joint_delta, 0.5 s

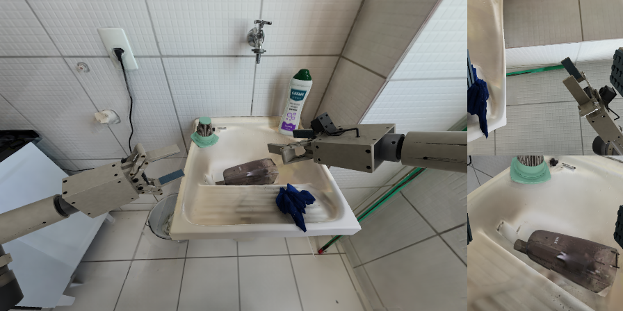R joints 76 73 125 105 0 -21 -45, 665 -115 211, 69 52 -50, 60 -80 1, 76. L joints -5 62 -27 -118 -21 32 -125, 618 114 189, 56 -83 -5, -6 -11 99, 76. Base. Camera 376 -2 445, 71 0 -70, 0 -100 0

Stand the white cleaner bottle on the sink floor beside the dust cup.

B525497486
